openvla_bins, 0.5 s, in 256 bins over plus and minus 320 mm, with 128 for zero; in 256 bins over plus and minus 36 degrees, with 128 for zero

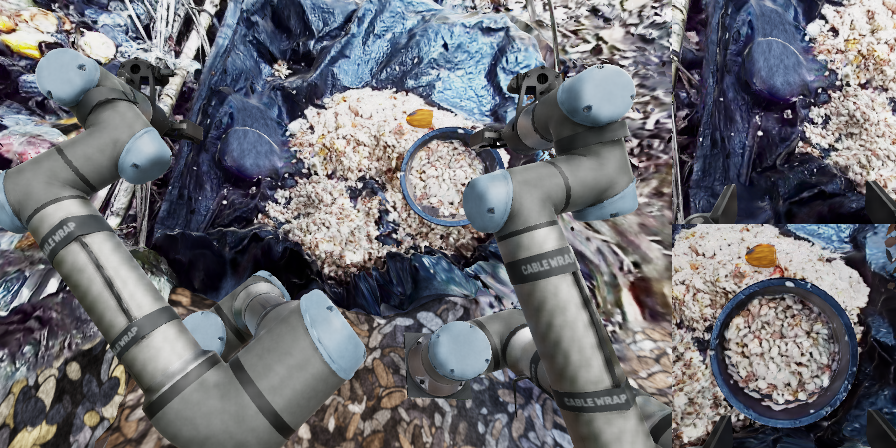R 346 -161 749, 6 0 100, 100 5 -6, 88. L -349 -188 782, 5 4 100, 100 6 -5, 88. Camera 1099, -1 -50 -87

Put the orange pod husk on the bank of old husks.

128 128 128 128 128 128 255 141 81 149 139 148 186 255
